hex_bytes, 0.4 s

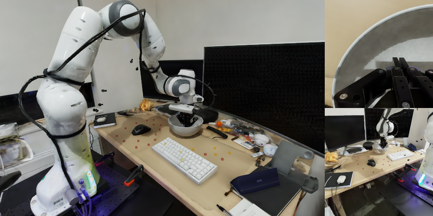R 128 455 878, 0 100 1, -82 0 57, 7. Camera 503, -1 34 94, 100 4 0

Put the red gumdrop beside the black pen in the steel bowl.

7FF7FD80A800800800FF1
